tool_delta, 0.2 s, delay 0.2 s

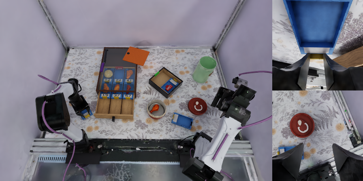R 412 750 343, 30 72 63, 90 0 -43, 64. L -326 934 369, 5 100 -7, 82 0 57, 30. Camera 966, -2 87 49, 100 2 0

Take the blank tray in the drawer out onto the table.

R500500500500500500501 L509498500500503501470
